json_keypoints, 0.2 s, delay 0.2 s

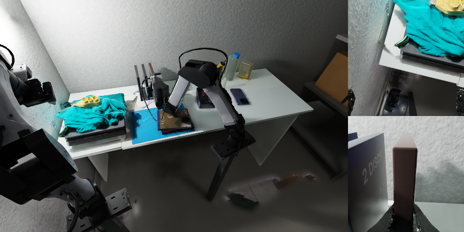R 493 -122 117, 97 -22 0, -22 -97 0, 14. L 275 357 314, 48 1 -88, 1 -100 -1, 94. Camera -275 158 669, 62 -33 -72, -47 -88 0
{"right": {"points": [376.4, -95.4, 116.3, 497.2, -105.6, 116.6, 489.7, -138.6, 116.5]}, "left": {"points": [217.8, 356.0, 419.6, 275.8, 300.3, 313.9, 274.7, 414.2, 314.7]}}

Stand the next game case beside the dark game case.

{"right": {"points": [368.3, -94.0, 117.5, 487.3, -112.4, 118.4, 482.6, -131.8, 118.3]}, "left": {"points": [217.7, 356.0, 419.8, 275.6, 300.2, 314.1, 274.6, 414.2, 314.8]}}
